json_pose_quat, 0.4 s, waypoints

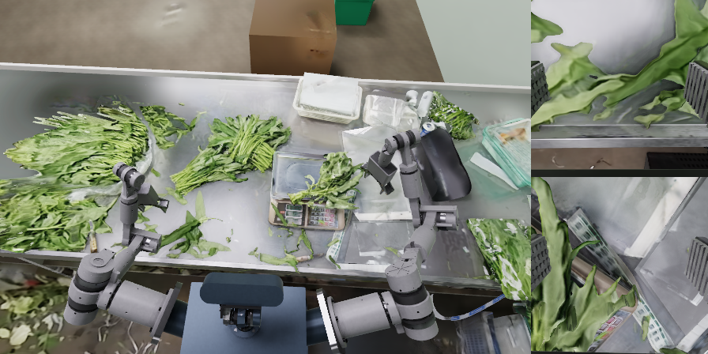R 502 -455 238, 12 -16 -98, -81 -59 0, 80. L 379 432 166, 1 -2 -100, -1 -100 2, 81. Camera -104 -48 1315, 50 3 -87, 5 -100 0
{"right": {"position": [0.502, -0.455, 0.238], "rotation": [0.045, 0.887, -0.451, 0.088], "gripper": 0.080}, "left": {"position": [0.379, 0.432, 0.166], "rotation": [0.009, 1.000, -0.005, 0.004], "gripper": 0.081}}

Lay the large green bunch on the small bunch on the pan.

{"right": {"position": [0.495, -0.478, 0.242], "rotation": [0.049, 0.886, -0.452, 0.089], "gripper": 0.081}, "left": {"rotation": [0.008, 1.000, -0.005, 0.004]}}
